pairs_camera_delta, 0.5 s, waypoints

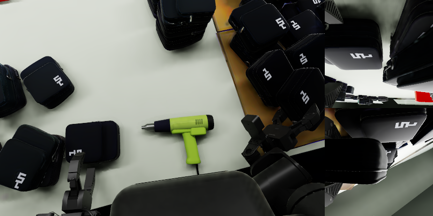R 462 -4 677, 71 -65 27, 39 4 -92, 69. L -251 164 690, -6 -74 67, -3 -66 -75, 106. Camera 777, 0 -24 -97

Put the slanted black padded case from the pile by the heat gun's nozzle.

R: position x=-8 y=-3 z=-30 rotation rx=-1.1 ry=-0.6 rz=-4.8 grip=-21 | L: position x=+0 y=-7 z=-54 rotation rx=+2.6 ry=+0.5 rz=+2.4 grip=+1
